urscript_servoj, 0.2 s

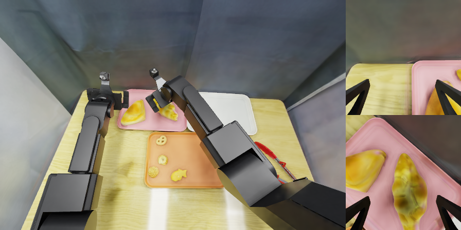R joints -26 -7 29 -68 -8 11 64, 601 64 86, 37 33 -87, 65 -76 -2, 99. L joints 7 -8 0 86 0 0 -35, 614 262 109, 85 8 -52, 1 -99 -14, 99. Torso joints 34. Base. Camera 215 25 615, 50 -2 -86, 0 -100 2
servoj([-0.4475, -0.1206, 0.5010, -1.1814, -0.1430, 0.1921, 1.1192]) # right
rq_move(2) # right
servoj([0.1142, -0.1341, -0.0086, 1.5060, -0.0054, 0.0024, -0.6050]) # left
rq_move(3) # left
set_torso([0.034])
set_base([0.000, 0.000, 0.0000])

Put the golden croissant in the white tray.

servoj([-0.4565, -0.1165, 0.5010, -1.1782, -0.1430, 0.1921, 1.1192]) # right
rq_move(3) # right
set_base([0.000, 0.000, -0.0001])
